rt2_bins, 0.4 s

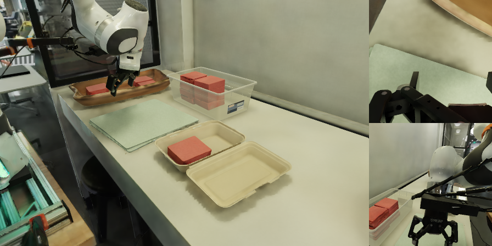R 447 174 98, -2 50 -87, 96 25 13, 88. Camera 25 -689 409, 58 68 -45, 75 -66 -5

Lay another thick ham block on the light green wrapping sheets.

0 132 176 126 141 138 96 0
